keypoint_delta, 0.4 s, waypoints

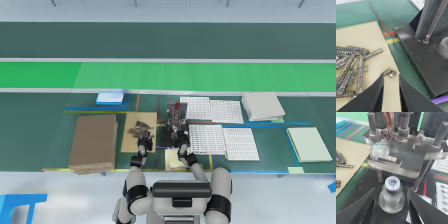R 63 1118 531, -27 37 89, 95 -2 30, 42. L -124 1154 520, 31 50 81, 94 0 -35, 20. Camera 1238, 0 85 53, 100 0 0

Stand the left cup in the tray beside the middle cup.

R500493502496496501505497503 L500500500504500498496500501
